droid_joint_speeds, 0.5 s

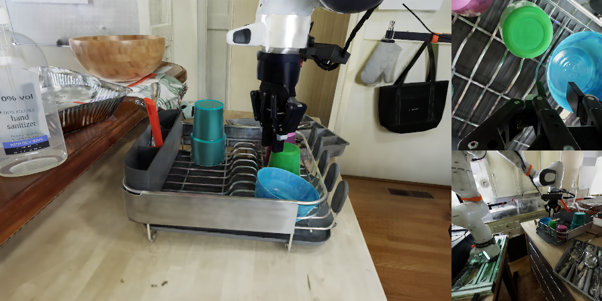R joints -5 5 16 -122 2 126 -41, 534 116 170, -5 5 -100, -76 64 7, 27. Camera 422 630 405, 33 -83 -44, -92 -39 4

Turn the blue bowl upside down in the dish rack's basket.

[0.00, 0.00, 0.00, 0.00, -0.01, 0.00, 0.01, 0.67]
